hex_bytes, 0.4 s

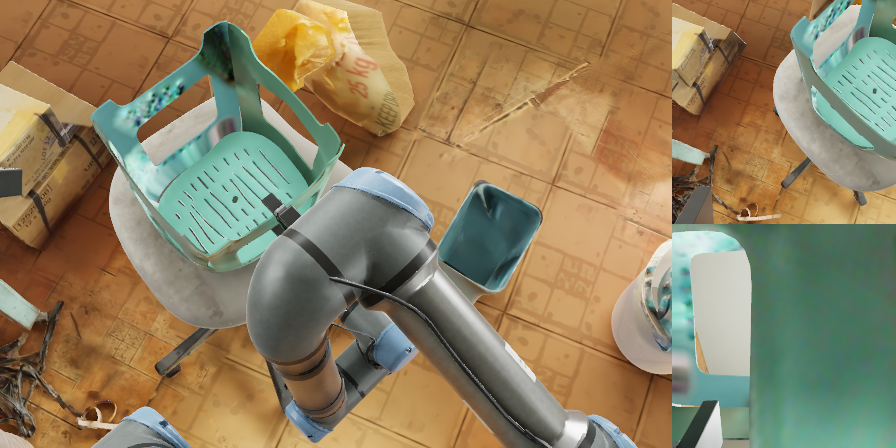R -107 1220 512, -67 3 74, -2 -100 3, 87. L -395 823 384, 2 89 46, 100 1 -6, 88. Camera 2052, 0 93 37, 100 0 0

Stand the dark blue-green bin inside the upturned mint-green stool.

7B57BD54383A7CA7F800C800800800800800800000
